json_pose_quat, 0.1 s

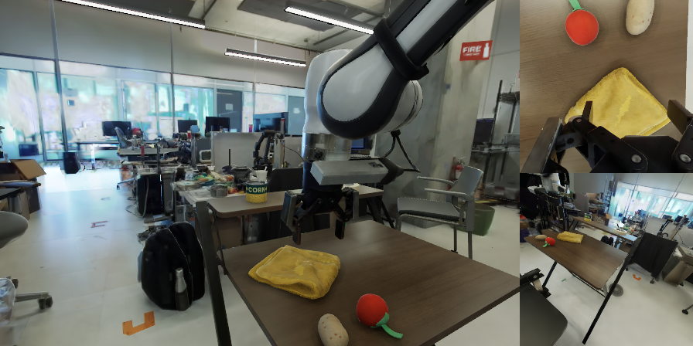R 657 245 125, 5 -3 -100, 15 99 -2, 90. Camera 275 550 345, 90 -41 -17, -41 -91 2
{"arm": {"position": [0.657, 0.245, 0.125], "rotation": [0.026, 0.076, 0.997, -0.011], "gripper": 0.090}}

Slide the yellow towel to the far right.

{"arm": {"position": [0.669, 0.245, 0.124], "rotation": [0.010, 0.059, 0.998, 0.000]}}
